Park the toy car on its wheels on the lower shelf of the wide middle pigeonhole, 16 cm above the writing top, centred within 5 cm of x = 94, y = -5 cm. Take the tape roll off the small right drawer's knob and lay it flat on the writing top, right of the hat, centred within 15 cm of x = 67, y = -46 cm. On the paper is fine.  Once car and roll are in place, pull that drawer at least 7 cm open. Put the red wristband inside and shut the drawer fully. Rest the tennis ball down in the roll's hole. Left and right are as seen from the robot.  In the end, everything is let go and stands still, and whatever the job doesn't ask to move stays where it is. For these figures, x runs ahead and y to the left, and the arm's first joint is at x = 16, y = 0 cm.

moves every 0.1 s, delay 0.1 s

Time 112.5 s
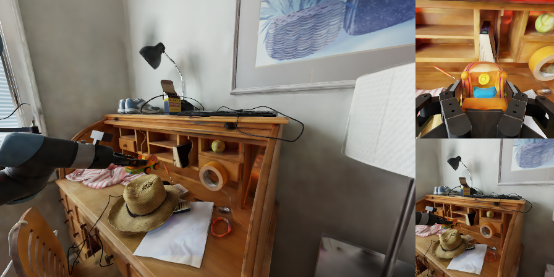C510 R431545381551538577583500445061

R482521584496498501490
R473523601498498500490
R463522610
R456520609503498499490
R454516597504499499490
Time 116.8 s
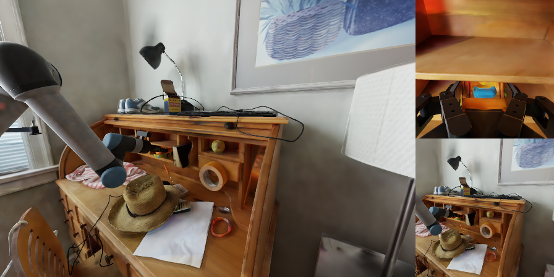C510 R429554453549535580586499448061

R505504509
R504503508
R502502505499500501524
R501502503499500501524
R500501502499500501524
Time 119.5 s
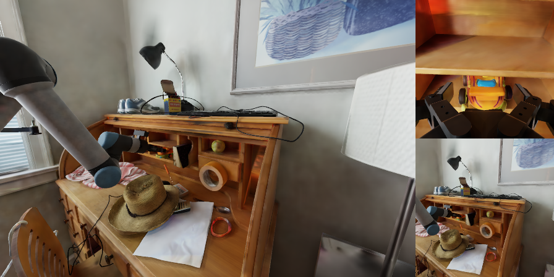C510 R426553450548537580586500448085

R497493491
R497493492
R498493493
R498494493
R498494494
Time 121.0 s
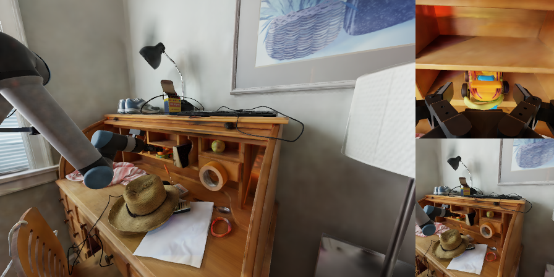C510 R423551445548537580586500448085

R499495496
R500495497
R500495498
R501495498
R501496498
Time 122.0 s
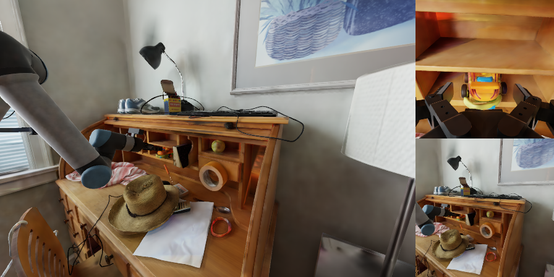C510 R423549444548536580586499448085

hold
R501501499501500501500
R503501496502502504500
R506501490505504508500
R511501484508506513500
R515501476512508519500
R518500469515511524500
R521500463518513529500
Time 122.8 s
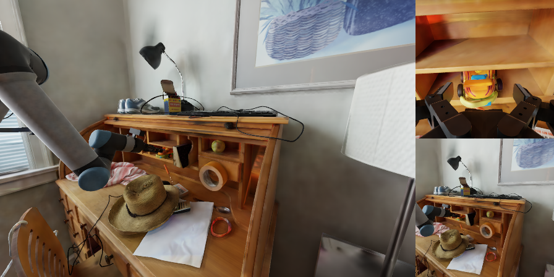C510 R425550441548536580583511445085

R522499458521515532500
R523498453523516536500
R523497450525517538500
R522497448527518540500
R521496446528518540500
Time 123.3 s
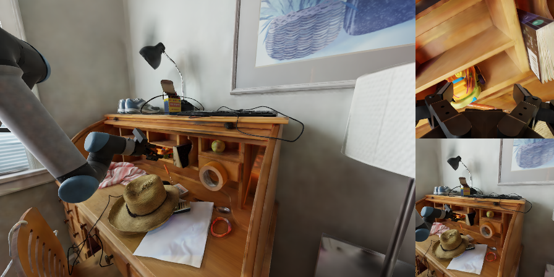C510 R432549428548536580563549440085

R519495446528518541500
R517495447528518540500
R514494449527517539500
R512494452526516537500
R509494456525514534500
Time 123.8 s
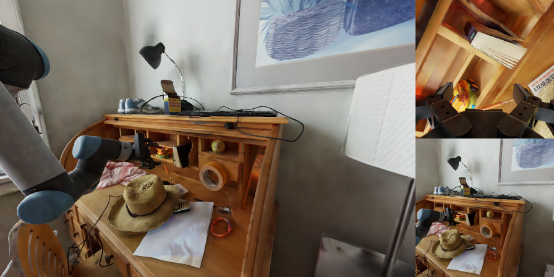C510 R438548414549533581528581449085

R507494460522513530500
R505495466519511526500
R504495473516509521500
R503496480512506515500
R501497487508504509500
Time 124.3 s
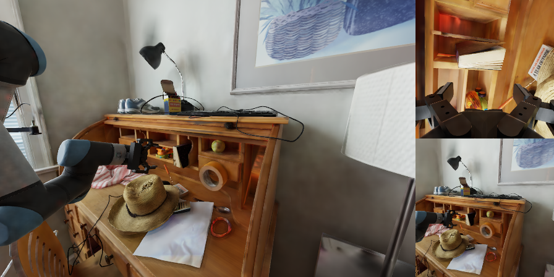C510 R440547401550530581491595470085

R501498493504502505500
R500499496502501502500
hold
hold
hold
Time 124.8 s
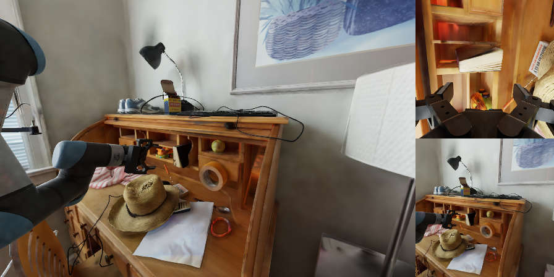C510 R441546399550529581485596475085

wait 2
R502501500500500501500
R507501499502501504500
R515503498505503508500
R525504496508505512500
R536506493512506517500
R546509490515508522500
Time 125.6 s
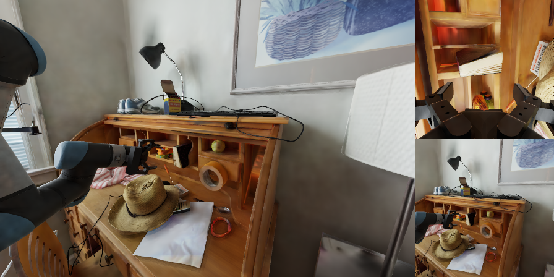C510 R443546398550529581479596479085

R555511486518509527500
R562513483521510531500
R568515480523511534500
R572517476525512537500
R574519473526513539500
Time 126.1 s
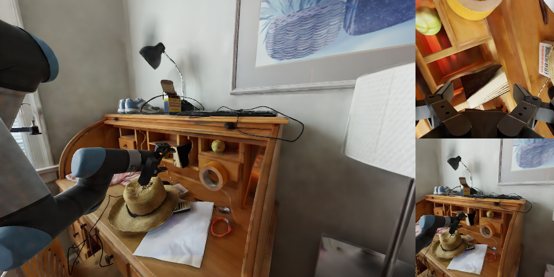C510 R460549394550527582453588500085

R575521469527513540500
R574522467528513540500
R573522465528512540500
R569523463527512539500
R565522463526511538500
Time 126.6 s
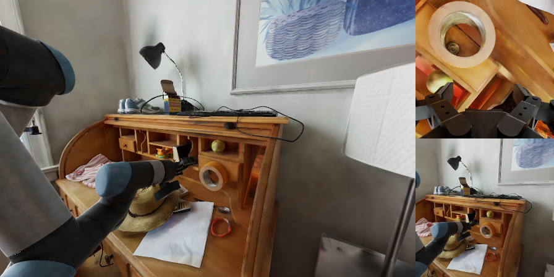C510 R481554385551524583424558529085

R560522463525510536500
R554521465523509533500
R547520467521508530500
R540518471518507525500
R532515476514506521500
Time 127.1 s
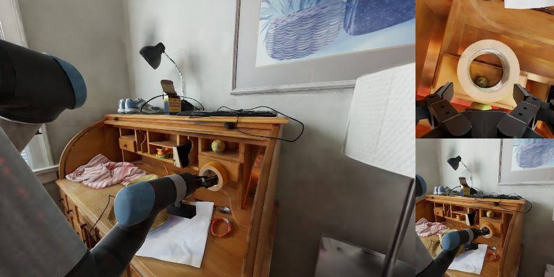C510 R499559374551522583414519548085

R523512483510504515500
R515509489506502510500
R509507494504501506500
R505506497502501503500
R503505499
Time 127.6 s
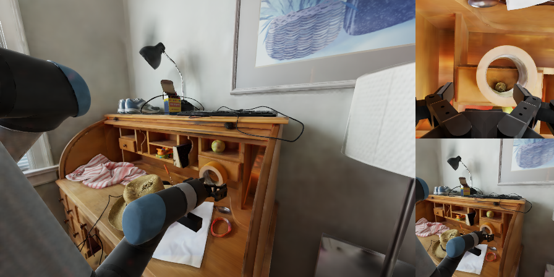C510 R505561369551521583415502552085

R502504499
R501504500
R501503500
hold
hold
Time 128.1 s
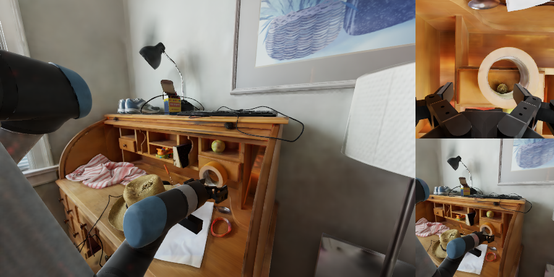C510 R506563369551521583415500553085

hold
hold
hold
R503500505500499500465
R506500510500499500465
R509501515500499500465
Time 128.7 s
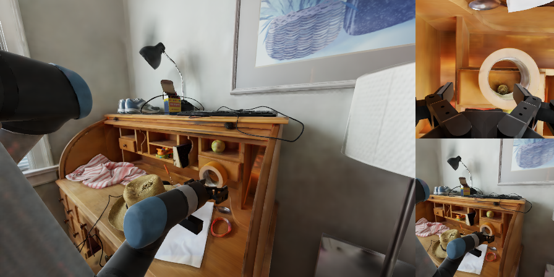C510 R506563369552521583415500553085

R511502519
R512503520500500500479
R512504521500500501495
R512504521
R512505522
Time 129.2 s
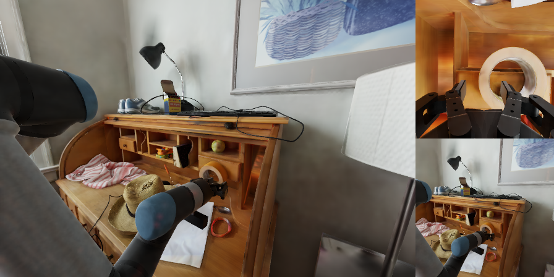C510 R509563374551521583415500552050

R512505522
R512505521
R510504519
R509504517
R506503513
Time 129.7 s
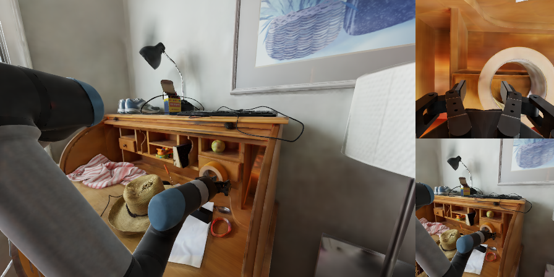C510 R513564380551521583415500553050

R505503510
R503502506500500500460
R501502504500500500460
R500501503500500500460
R500501502
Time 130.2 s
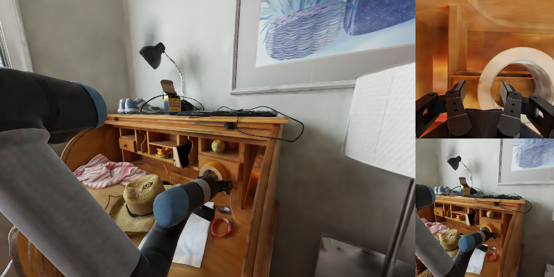C510 R515565382551521583415500553043

R500500502500500500464
R500500501500500500479
R498500500500500500479
R498500500500500500479
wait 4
R498495499
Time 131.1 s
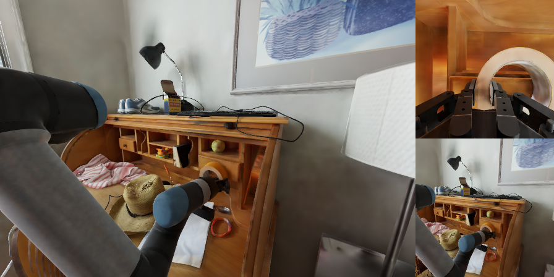C510 R514565382552521583415500553020

R498490497
R496489494
R494489491
R494489488
R494491487
R494491487
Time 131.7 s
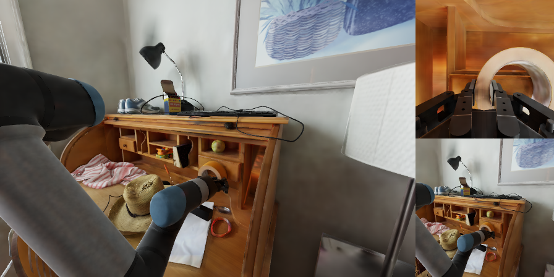C510 R513564381551521583415499553020

R494492487
R495492488
R495492489
R496492490
R497492491
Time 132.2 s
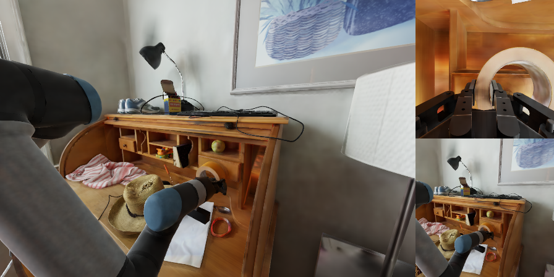C510 R511564378551522583415499553020

R497492491
R497492492
R498493492
R498493493
R498493493
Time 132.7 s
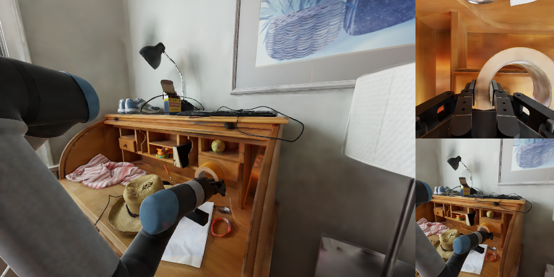C510 R510564376551522583415499553020

R498493494
R498492494
R499492494
R499492494
R499493494
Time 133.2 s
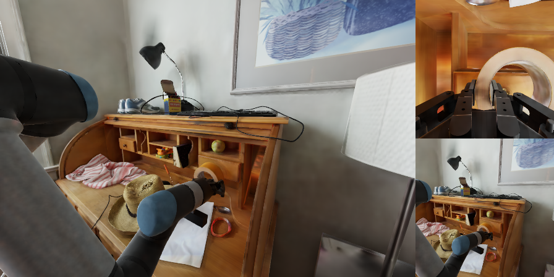C510 R509563375551522583415499553020

R499493494
R498493494
R498493494
R499493495
R499493495
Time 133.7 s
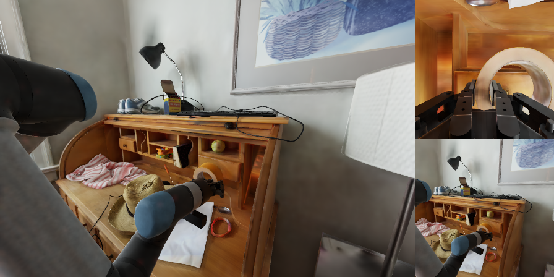C510 R508563374551522583415499553020

R500493496
R500493497
R501493497
R501493498
R501494498
R501495498
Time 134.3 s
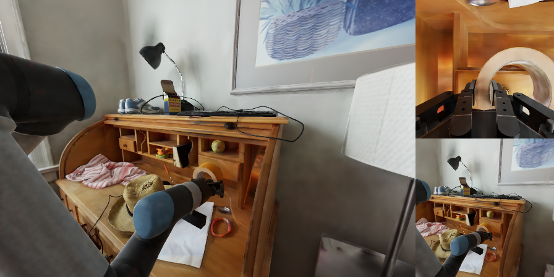C510 R508563373551521583415500553020

R500497499
hold
hold
hold
hold
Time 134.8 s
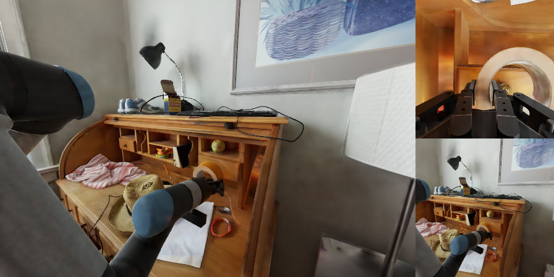C510 R508561372552521583415500553020

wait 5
R497503495494500504490
R494505490488500508490
R494504490487500508490
R491505486484500510490
R489505483481499512490
R491504485484500510490
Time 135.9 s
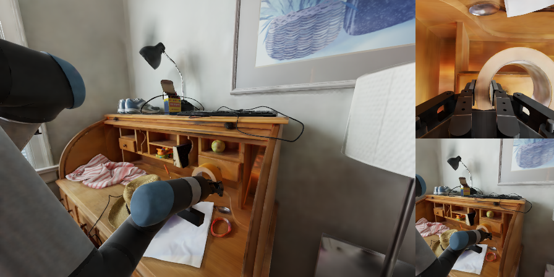C510 R507563370550533580415500553020

R489505483482499511490
R488505482480500512490
R490504484483500510490
R489506483481500511490
R488507483481499512490
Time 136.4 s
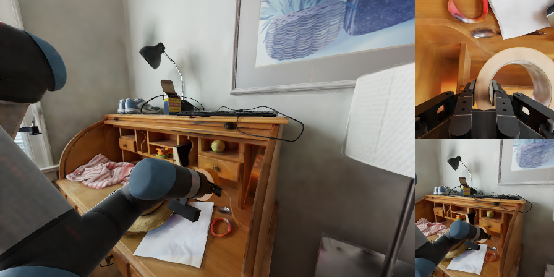C510 R504565365545553572415499553020

R489507485482499511490
R489508485481499511490
R489509485481499511490
R490508486482500510490
R490509485482500511490
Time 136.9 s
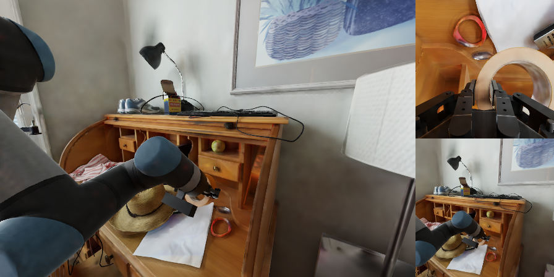C510 R501568360537571560415499553020

R490510485481500511490
R491510485482500511490
R491511485481499511490
R491511485481499511490
R491511485481499511490
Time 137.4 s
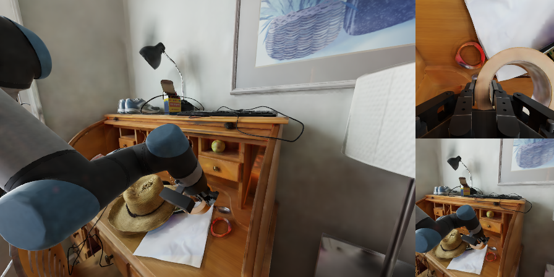C510 R497573356527585545415499553020

R491512485481499511490
R491512485481499511490
R491512486482500510490
R491514486482500511490
R490516485481500511490
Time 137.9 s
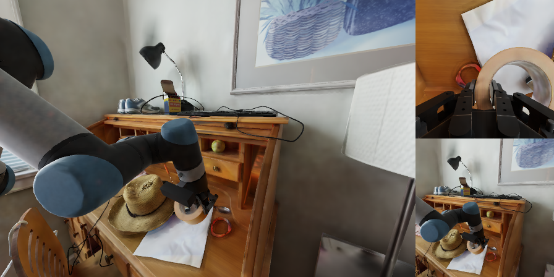C510 R494576351516595528415499553020

R490517485481500512490
R490518485481500512490
R490518485481499512490
R490519485481499512490
R490519485481499512490
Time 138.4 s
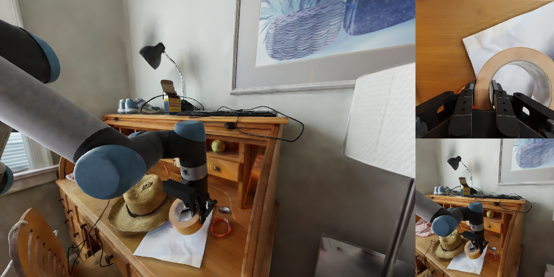C510 R491581346505599509415499553020

R490519485481500512490
R490519485481500512490
R491520486482500511490
R492521487484500510490
R493521488485500509490
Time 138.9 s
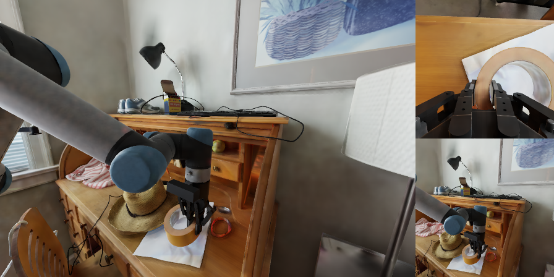C510 R488586341493599490415499553020

R493521489486500508490
R495522492489500507490
R496524495492499505490
R498523497495499503490
R499522499497499502490
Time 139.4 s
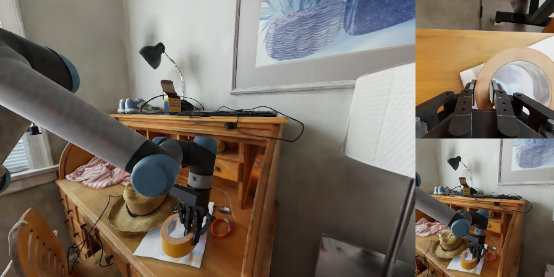C510 R486592338485596477415500553020

R500519500
R500515500
R500512500
R500509501500500500530
R500506501500500500530
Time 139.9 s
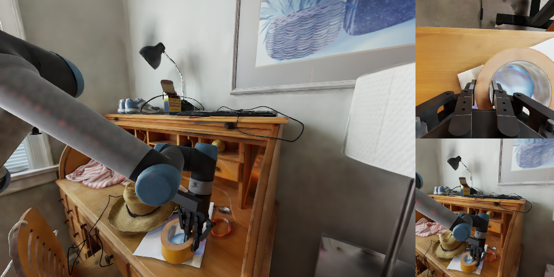C510 R486597338484596475415500552020

R500505501500500501530
R499504501500500501530
R499504501500500501522
R499503501500500501507
R500502501
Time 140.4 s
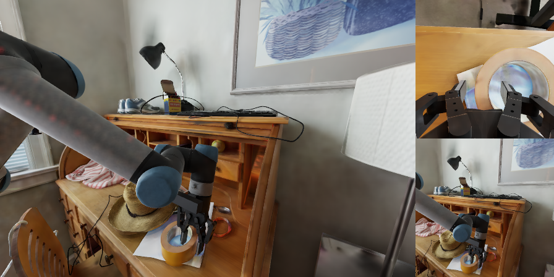C510 R486598338484596475415499552050

hold
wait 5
R500494500501500499500
R500488500
R500482501502500498500
R501477501503500497500
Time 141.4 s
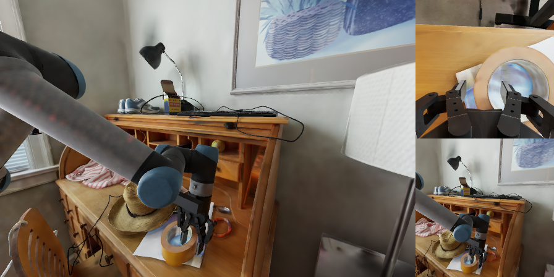C510 R486598338484596476415499552050

R501474500504500497500
R501473500504500497500
R501473501509500494500
R502473503514500491500
R502475505518501488500
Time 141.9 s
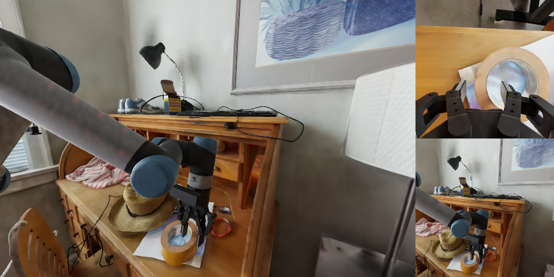C510 R486592339487597480415499552050

R503477506521501486500
R504478506522501485500
R504479507523500484500
R504479507524500484500
R504479507524500484500
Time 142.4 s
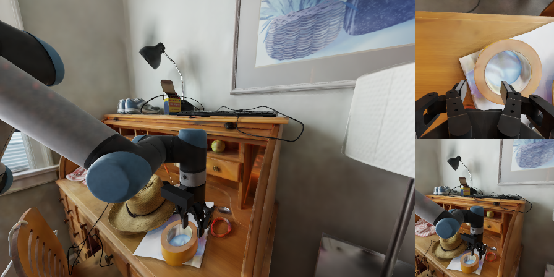C510 R487586342500600501415499552050

R504479507525500484500
R504479507525500484500
R504478507525500483500
R504477508525500483500
R503481505519500487500
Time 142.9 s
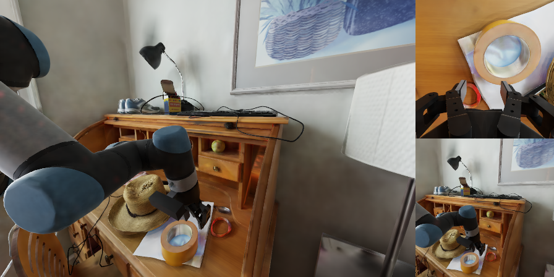C510 R488581345515595527415499552050

R502486503513500491500
R501490500508500494500
R500493499504501497500
R500495498
R500496498
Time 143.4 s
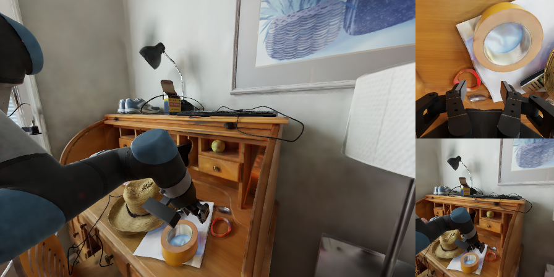C510 R489578346523589540415499552050

R500497498
R500498498
hold
hold
hold
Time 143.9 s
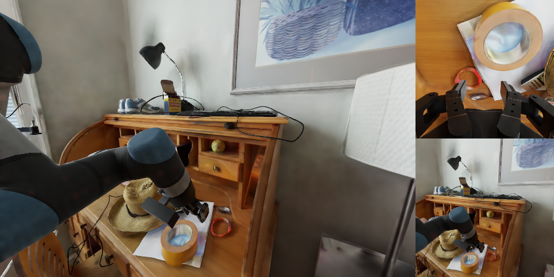C510 R489577346525588540415500553050

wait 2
R502500502500500499500
R508499506502501497500
R517496511505503494500
R527493519509505491500
R536489527514506487500
R542484534518507484500
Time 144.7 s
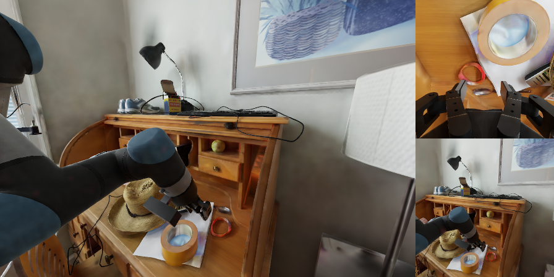C510 R492575347529586542416502555050

R544480541522507482500
R541475546525506481500
R536472549528504480500
R527469551529502480500
R516468552529499481500
